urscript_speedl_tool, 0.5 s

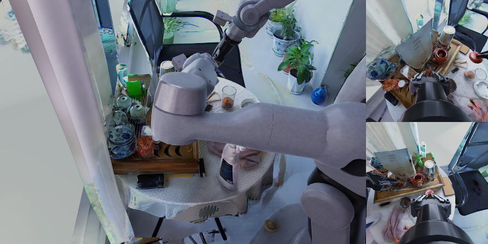R 95 796 994, -41 91 10, 23 0 97, 12. L -25 846 829, -25 91 34, 81 1 58, 25. Camera 974, 0 74 68, 100 0 0

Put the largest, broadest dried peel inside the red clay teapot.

speedl(in_tool([0.000, 0.000, 0.000, 0.00, 0.00, 0.00]), a=5) # right
rq_move(242) # right
speedl(in_tool([0.080, 0.057, 0.014, -0.27, -0.07, 0.58]), a=5) # left
rq_move(203) # left
